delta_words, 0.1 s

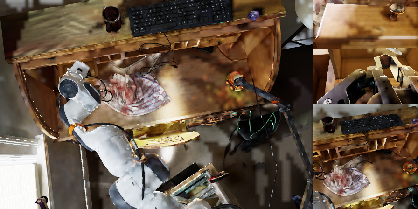R -393 1136 415, -21 85 48, -96 -8 -27, 22. Camera 1385, 0 98 22, 100 0 0

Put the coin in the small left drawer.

R left 9 down 13 away 21 tipaway 1 cw 1 tipleft 1 close 22
